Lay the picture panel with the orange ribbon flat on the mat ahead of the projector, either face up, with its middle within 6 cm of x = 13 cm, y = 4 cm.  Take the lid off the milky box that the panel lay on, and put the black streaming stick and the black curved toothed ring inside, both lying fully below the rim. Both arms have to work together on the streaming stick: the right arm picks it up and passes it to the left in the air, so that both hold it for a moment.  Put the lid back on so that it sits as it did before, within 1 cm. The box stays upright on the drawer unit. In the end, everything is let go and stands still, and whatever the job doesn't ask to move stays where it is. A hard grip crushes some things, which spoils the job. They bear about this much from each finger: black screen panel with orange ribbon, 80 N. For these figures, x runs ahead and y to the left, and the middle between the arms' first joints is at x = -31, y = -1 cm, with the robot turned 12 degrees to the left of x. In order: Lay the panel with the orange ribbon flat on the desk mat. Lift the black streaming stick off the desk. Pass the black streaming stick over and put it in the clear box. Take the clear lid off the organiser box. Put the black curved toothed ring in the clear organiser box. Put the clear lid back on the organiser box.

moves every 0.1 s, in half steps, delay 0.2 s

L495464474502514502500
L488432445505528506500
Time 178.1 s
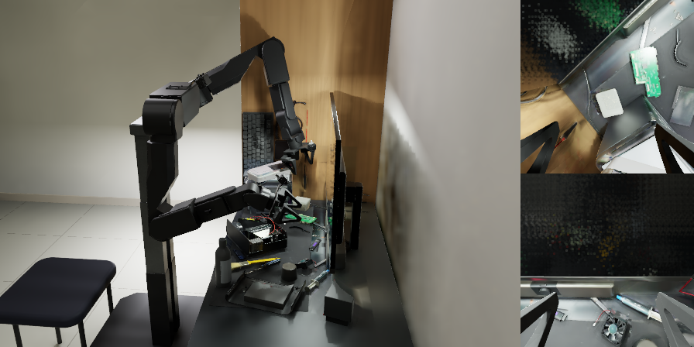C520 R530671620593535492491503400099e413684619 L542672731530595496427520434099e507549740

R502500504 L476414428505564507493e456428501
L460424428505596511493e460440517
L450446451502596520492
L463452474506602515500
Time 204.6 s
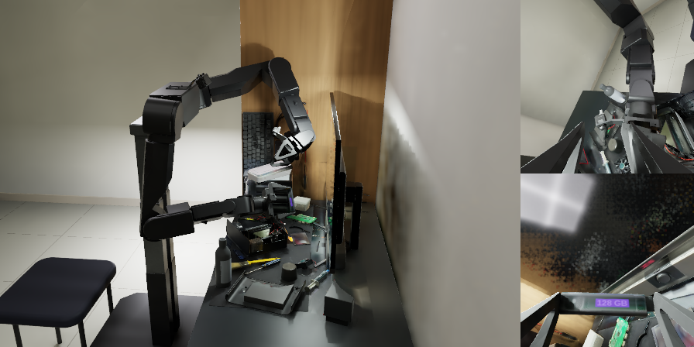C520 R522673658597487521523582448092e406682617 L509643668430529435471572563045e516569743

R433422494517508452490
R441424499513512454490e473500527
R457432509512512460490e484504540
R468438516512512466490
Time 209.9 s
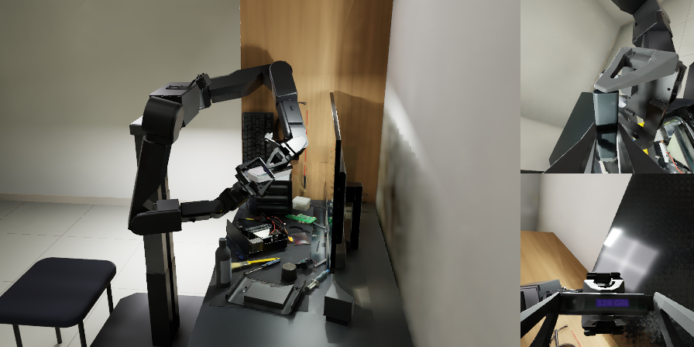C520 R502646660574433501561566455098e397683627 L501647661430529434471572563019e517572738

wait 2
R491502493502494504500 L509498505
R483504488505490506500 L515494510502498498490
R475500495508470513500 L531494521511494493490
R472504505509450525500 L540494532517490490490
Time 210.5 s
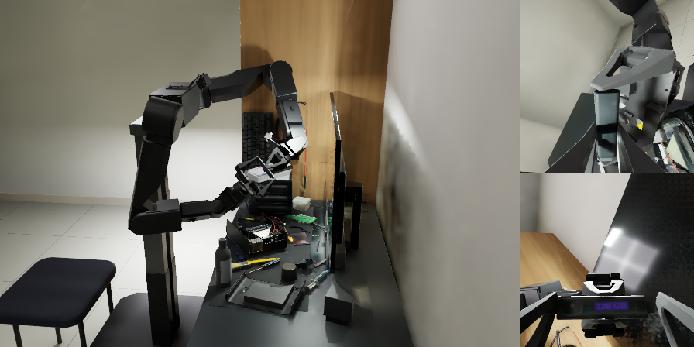C520 R502644659574432501562567459099e396682623 L500647661429528435471572563019e516570738

R465502530499440530500 L546488531524484481490
R465502548496436537500 L542490530528480479490
R465508562484440536500 L529492529528484481490
R464512571472446533500 L523496528528482483490
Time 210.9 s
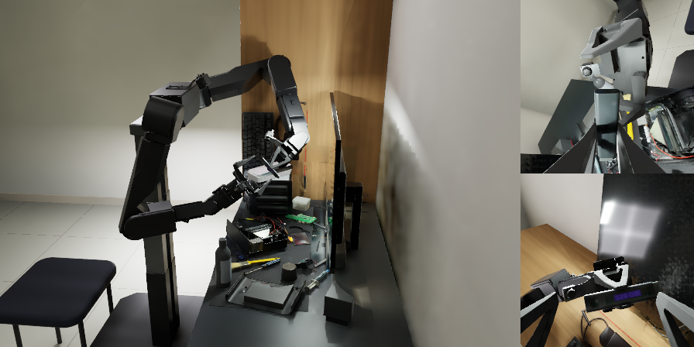C520 R498647666582455536552585488099e395678608 L507648666440549436471561574019e514562738

R468518576463454530500 L521498526528482483490
R473512580456460521500 L515496524528484483490e481458510
R479512583449468514500 L515496522528484483490e481466514
R481514585447472508500e583520521 L514490519522482485490
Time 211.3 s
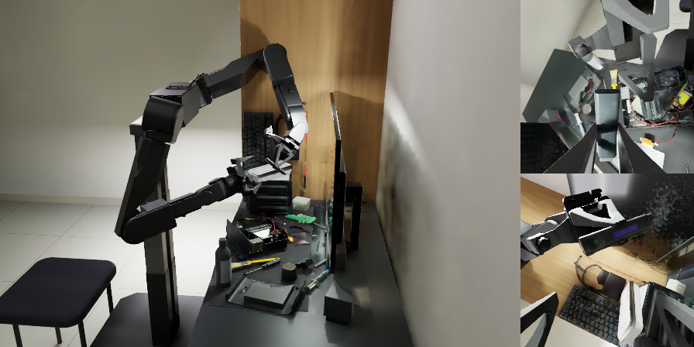C520 R493654682572492569534590474099e403676600 L511651672456570444467546583019e510553738

R484510590446476504500e600526545 L525486523522482483490
R491504598447482498500 L531488529524482481490
R492498606449480492500 L529496529526484481490e485476508
R496504605445480490500 L525496523526488483490e491484507
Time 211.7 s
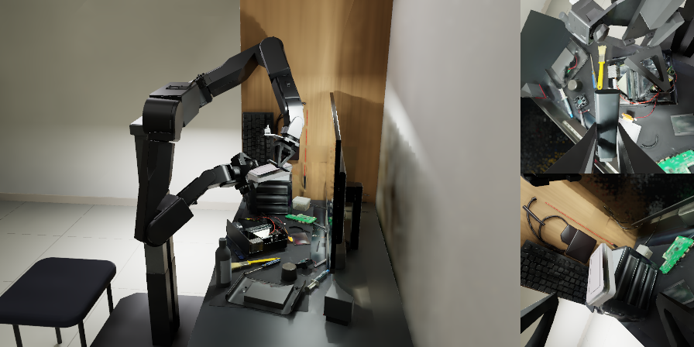C520 R492660697563529572537571440099e425679608 L516651677472584454460534585019e507548738

R502512604442484488500 L521488506515490486490
R508518608442484486500e633478610 L527488505514490484490
R511524599446486486500e606472603 L525488503514492484490
R518526587452492485500 L520490500513496486490e498498502
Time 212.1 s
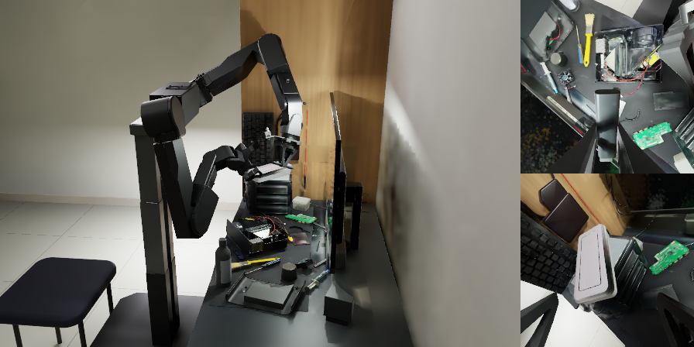C520 R493660713560549563548541422099e449678623 L519651680482591463457526586019e506546738

R522526570458494485500 L516494502509496493490e506512521
R523522562464494486500 L515488488498496496490
R524522548473496489500 L516498498
R523518542479496492500 L512498503
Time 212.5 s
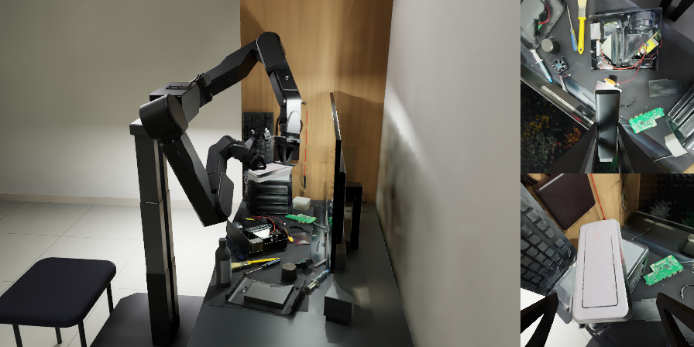C520 R497663727564558551554513417099e464672638 L520650680489595471458522588019e505545736

R517518526485498496500 L510498503e512522535
R514514519489500495500 L510498503e515526541
R507522509494500499500 L512498497492496503490
R503526508 L512496503
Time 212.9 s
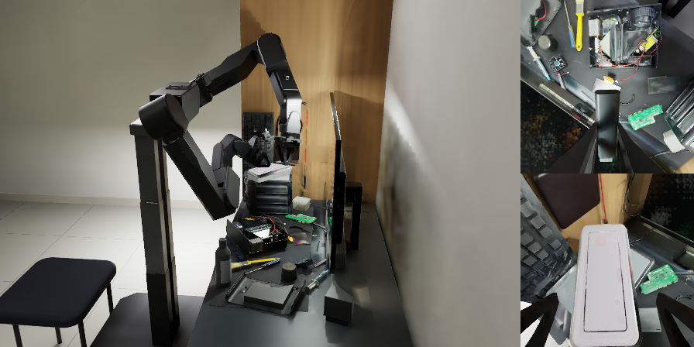C520 R500665732565560546556503417099e469669643 L520650679488595470457522588019e506546738

R498526504 L509498505
R496526500 L502498504e509520527
R496522500 L502498504e509520527
R496522500e502498500 L499500494
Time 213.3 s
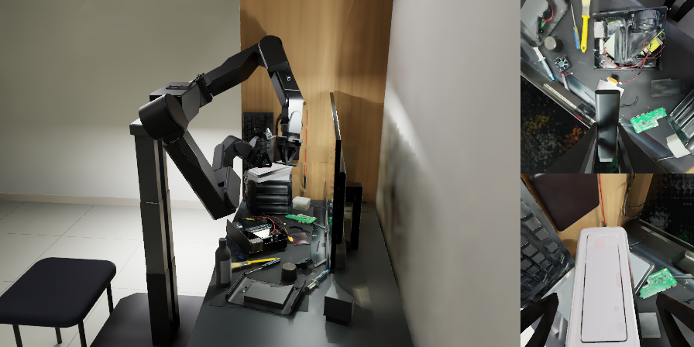C520 R502665733567559546556502417099e469669644 L521650681490596472458521588019e507548741

R496520500
R498518500
R502514498
R502514498
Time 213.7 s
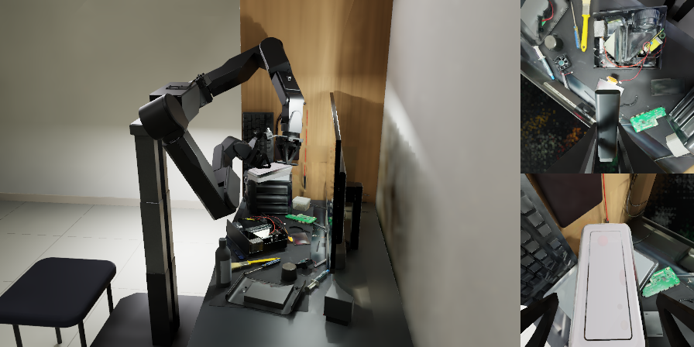C520 R500666733566559547557502418099e469669644 L522650680489595470457523587019e508550743

R500510498
R500508498
R500506498
R500504498
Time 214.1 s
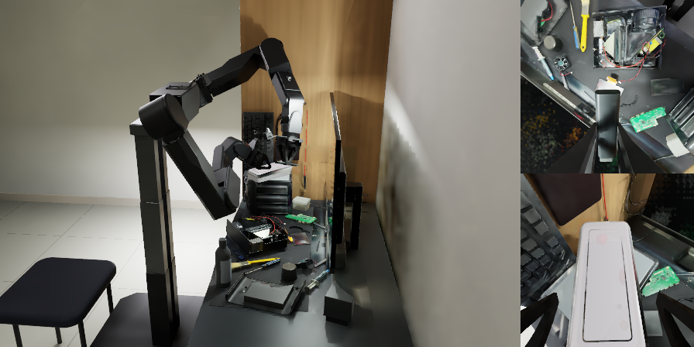C520 R501668733565560546556501417099e469669644 L521650680489595470457522587019e508550743

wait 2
R496510496500498500500
R491516493498494498500
R493524491
R495524494
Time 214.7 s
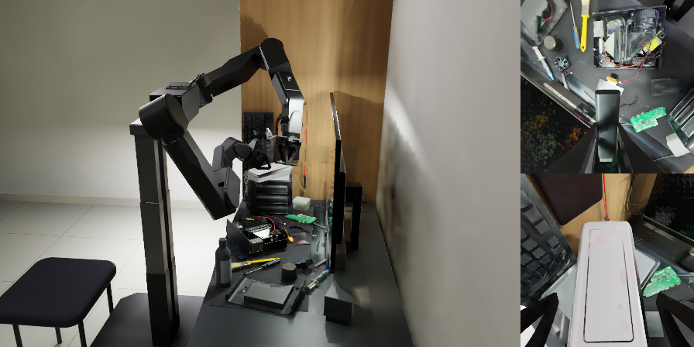C520 R500669733565560546558500418099e469669643 L521650680489595470457522587019e508550743

R494522499
R494528499
R496528496
R496524496
